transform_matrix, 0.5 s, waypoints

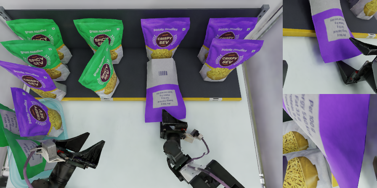R 357 -110 56, 96 -3 -29, -29 0 -96, 86. L 237 156 247, 90 -43 -2, -34 -75 57, 86. Camera 181 -22 902, 32 2 -95, 2 -100 -1
right matrix: -0.026 -0.291 0.956 0.357 -1.000 0.001 -0.027 -0.110 0.007 -0.957 -0.291 0.056; gripper: 0.086
left matrix: 0.254 -0.344 0.904 0.237 0.508 -0.748 -0.427 0.156 0.823 0.568 -0.016 0.247; gripper: 0.086

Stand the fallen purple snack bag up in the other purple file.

right matrix: -0.118 -0.185 0.976 0.386 -0.993 -0.001 -0.121 -0.120 0.023 -0.983 -0.183 0.075
left matrix: 0.254 -0.344 0.904 0.237 0.508 -0.748 -0.427 0.156 0.823 0.568 -0.015 0.247
